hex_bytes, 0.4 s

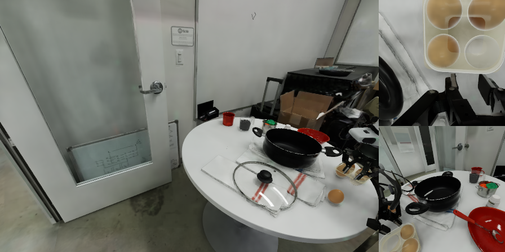R 675 461 460, -3 100 9, 44 9 -89, 30. Camera 516, 0 46 89, 100 -1 0

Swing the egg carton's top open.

9067DD80380180B856A58
